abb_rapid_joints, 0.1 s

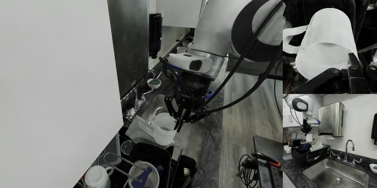R joints -17 -2 28 -123 27 127 -105, 546 179 340, 9 36 -93, -98 -13 -15, 5. Camera 500 473 667, 40 -70 -59, -87 -49 -2
MoveAbsJ [-17.2,-1.9,28.3,-122.9,26.9,127.5,-105.0], vmax, fine, tool0;
g_MoveTo 5.0;

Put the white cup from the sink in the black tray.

MoveAbsJ [-15.4,2.2,29.8,-121.1,25.4,130.9,-101.3], vmax, fine, tool0;
g_MoveTo 0.0;
